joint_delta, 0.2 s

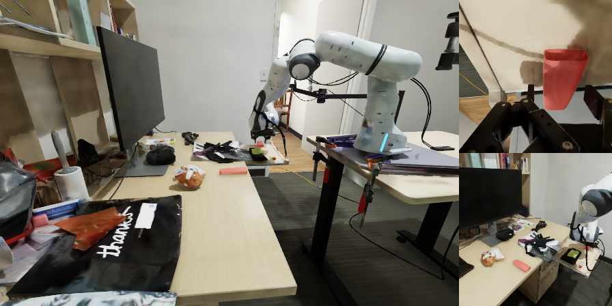R joints -17 71 -33 -100 53 174 23, 338 -578 -49, -8 -45 -89, 98 -19 0, 63. Camera 740 813 397, -12 -93 -35, -99 13 0

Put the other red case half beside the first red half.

R500516497516497489509460
